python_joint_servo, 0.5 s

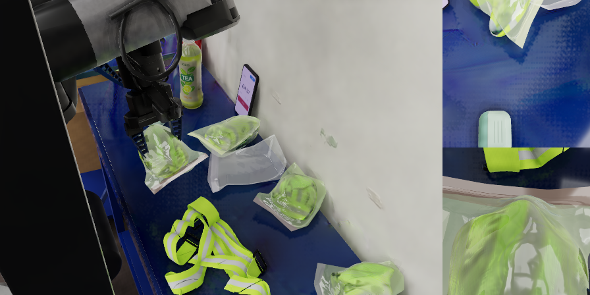R joints -108 -18 101 -107 87 -79 -78, 221 -27 138, 6 -34 -94, -99 -17 0, 63. L joints 39 57 18 -141 -98 -49 -52, 240 241 176, 47 -51 -72, -74 -67 0, 101. Camera 37 -740 789, 31 68 -66, 91 -41 0
right.servo_j([-1.886, -0.314, 1.769, -1.873, 1.513, -1.378, -1.360])
right.gripper.move(0.063)
left.servo_j([0.686, 0.995, 0.319, -2.461, -1.709, -0.863, -0.905])
left.gripper.move(0.101)

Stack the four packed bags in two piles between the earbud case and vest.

right.servo_j([-1.869, -0.267, 1.847, -1.830, 1.539, -1.306, -1.358])
right.gripper.move(0.022)
